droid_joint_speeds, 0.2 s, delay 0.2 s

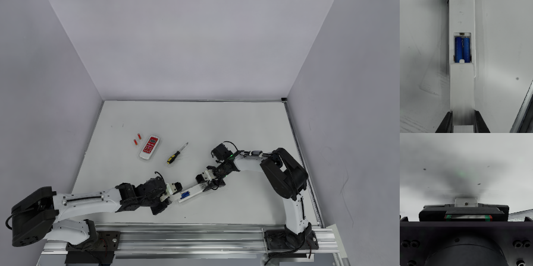R joints 40 121 67 -20 -48 -69, 226 -46 17, -34 69 -64, -90 -44 0, 35. L joints -63 83 40 -18 1 1, 150 110 55, 21 -44 -88, -90 -44 1, 22. Camera -116 -25 964, 56 -1 -83, -1 -100 0

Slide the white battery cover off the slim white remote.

[0.00, 0.00, 0.00, 0.00, 0.00, 0.00, 1.00, 0.21, -0.08, -0.09, 0.03, -0.03, -0.03, 0.82]
